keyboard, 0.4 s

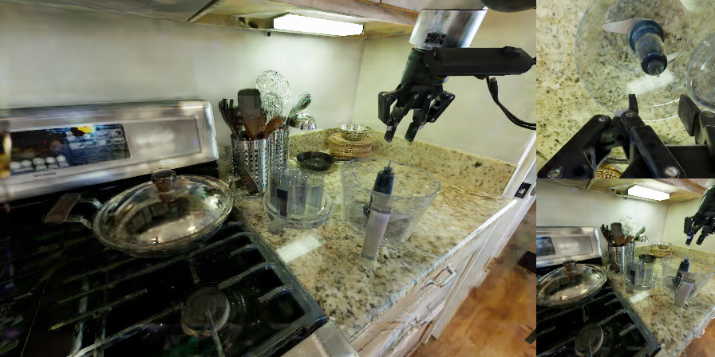R 284 133 462, 0 98 20, -100 1 -5, 43. Camera 365, 0 46 89, 100 0 0

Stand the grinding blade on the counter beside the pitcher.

> a1 f4 s1 z45
